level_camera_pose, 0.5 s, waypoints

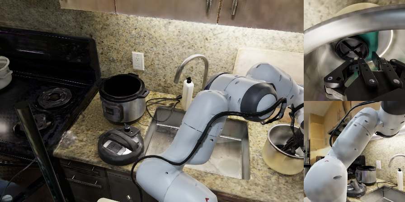R 591 895 747, -27 95 17, -58 -2 -81, 24. Camera 1098, 0 62 78, 100 0 0
R648724437473595517442498419024

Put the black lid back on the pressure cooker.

R645700438473594519442500418024
